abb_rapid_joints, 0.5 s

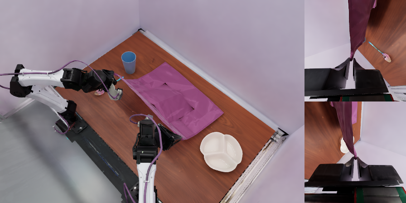R joints 45 52 54 -47 38 -59, 249 -237 248, 83 -5 -55, 55 -3 83, 9. L joints -46 55 54 -40 -38 62, 267 219 250, 85 2 -52, -52 -1 -85, 8. Camera -99 -430 1192, 36 36 -86, 71 -71 0
T_ROB_R: MoveAbsJ [44.8,51.6,54.2,-46.5,38.2,-59.0], vmax, fine, tool0;
T_ROB_R: g_MoveTo 8.6;
T_ROB_L: MoveAbsJ [-46.2,55.0,53.6,-39.9,-38.5,61.6], vmax, fine, tool0;
T_ROB_L: g_MoveTo 8.4;

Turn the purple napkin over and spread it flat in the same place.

T_ROB_R: MoveAbsJ [61.9,50.2,47.6,-65.2,38.4,-34.3], vmax, fine, tool0;
T_ROB_R: g_MoveTo 0.0;
T_ROB_L: MoveAbsJ [-60.6,53.6,48.4,-58.5,-36.0,40.8], vmax, fine, tool0;
T_ROB_L: g_MoveTo 0.0;
